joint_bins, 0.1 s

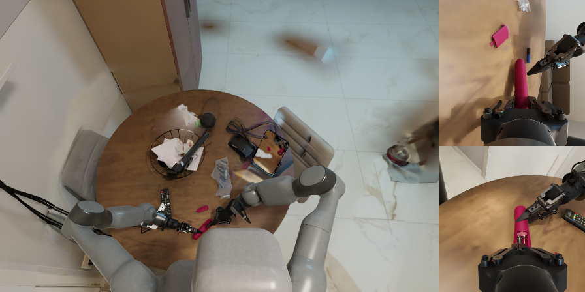R joints 31 65 -114 95 33 23 -18, 297 60 33, -30 64 -71, 69 66 30, 0. L joints -16 -39 113 -84 -112 21 51, 262 115 27, -20 -89 -41, -13 -40 91, 27. Camera 19 -13 1325, 50 2 -87, 0 -100 -2

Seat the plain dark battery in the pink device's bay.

128 128 128 128 128 128 128 0 128 128 128 128 128 128 128 0
